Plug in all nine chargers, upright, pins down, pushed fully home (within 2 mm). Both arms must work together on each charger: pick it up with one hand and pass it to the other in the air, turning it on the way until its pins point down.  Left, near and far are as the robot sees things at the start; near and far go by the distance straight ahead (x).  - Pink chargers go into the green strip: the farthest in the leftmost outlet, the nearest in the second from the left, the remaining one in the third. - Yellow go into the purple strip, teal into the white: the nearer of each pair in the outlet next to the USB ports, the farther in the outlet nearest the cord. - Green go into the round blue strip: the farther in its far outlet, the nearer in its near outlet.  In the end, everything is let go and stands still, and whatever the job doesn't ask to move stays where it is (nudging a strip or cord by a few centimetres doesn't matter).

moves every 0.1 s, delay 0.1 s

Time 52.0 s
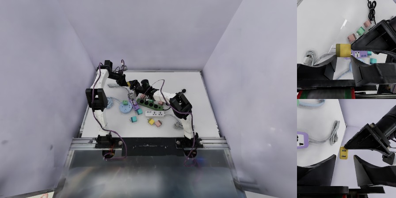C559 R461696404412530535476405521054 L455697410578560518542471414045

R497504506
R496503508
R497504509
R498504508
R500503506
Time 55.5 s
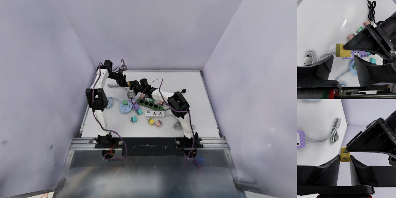C559 R460698408413532537474406521027 L455697409578560518542471414068

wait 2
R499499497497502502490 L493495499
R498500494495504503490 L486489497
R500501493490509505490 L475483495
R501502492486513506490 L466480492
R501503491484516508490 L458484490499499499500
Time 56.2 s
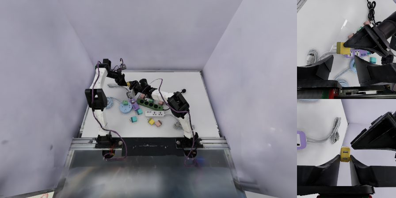C559 R460699408415533540477407528027 L450692410577560520543474413068

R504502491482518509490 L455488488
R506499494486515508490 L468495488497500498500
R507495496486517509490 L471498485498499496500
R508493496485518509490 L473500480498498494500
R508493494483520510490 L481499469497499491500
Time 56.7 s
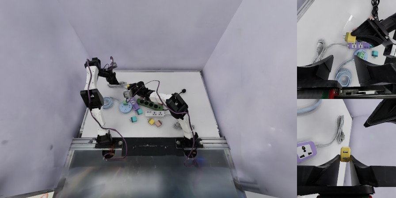C559 R460704406421536549490413547027 L435691409576560523546474415068

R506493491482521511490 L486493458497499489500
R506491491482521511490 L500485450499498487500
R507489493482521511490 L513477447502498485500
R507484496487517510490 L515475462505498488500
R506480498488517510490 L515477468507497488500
